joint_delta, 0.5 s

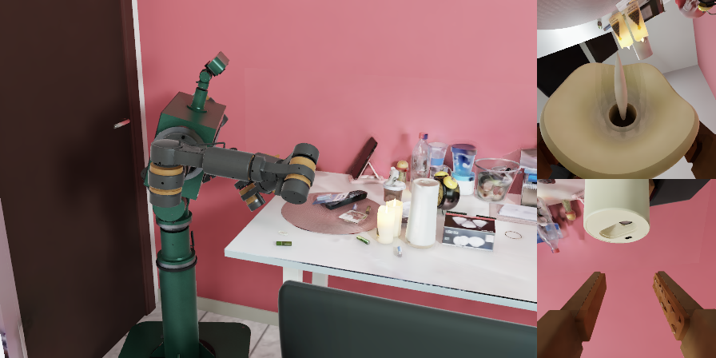R joints 12 76 129 125 -57 -68 137, 372 23 215, 42 91 -3, -90 42 14, 32. L joints -57 -129 141 -149 -19 58 -85, 403 94 109, 72 -69 9, 59 68 44, 52. Base. Camera 376 -1813 812, -3 94 -34, 100 3 0

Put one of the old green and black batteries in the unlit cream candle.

R640526412519499456289501 L500500499503500499501459 B500500499
